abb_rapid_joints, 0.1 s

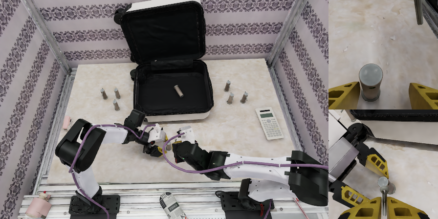R joints 66 68 32 -3 27 38, 200 -36 127, 69 44 -57, 37 -90 -25, 3. L joints -28 103 44 -1 56 49, 224 14 48, -18 -84 -51, -98 15 9, 48. Camera -174 -15 977, 54 3 -84, -2 -100 -4
T_ROB_R: MoveAbsJ [66.1,67.7,31.6,-3.4,27.3,38.2], vmax, fine, tool0;
T_ROB_R: g_MoveTo 3.2;
T_ROB_L: MoveAbsJ [-27.6,103.2,43.8,-0.5,55.6,49.2], vmax, fine, tool0;
T_ROB_L: g_MoveTo 48.4;

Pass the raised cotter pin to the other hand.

T_ROB_R: MoveAbsJ [65.3,66.3,26.0,10.3,27.8,48.6], vmax, fine, tool0;
T_ROB_R: g_MoveTo 0.0;
T_ROB_L: MoveAbsJ [-26.2,94.0,44.5,-1.6,56.4,46.0], vmax, fine, tool0;
T_ROB_L: g_MoveTo 44.7;
